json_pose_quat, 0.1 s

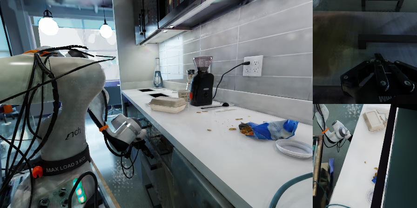R 447 263 -263, 54 -16 -83, 28 96 0, 0. Camera -15 -466 269, 56 80 -22, 81 -58 -4
{"arm": {"position": [0.447, 0.263, -0.263], "rotation": [0.291, 0.133, 0.947, -0.043], "gripper": 0.000}}

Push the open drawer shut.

{"arm": {"position": [0.443, 0.264, -0.263], "rotation": [0.288, 0.133, 0.947, -0.044]}}
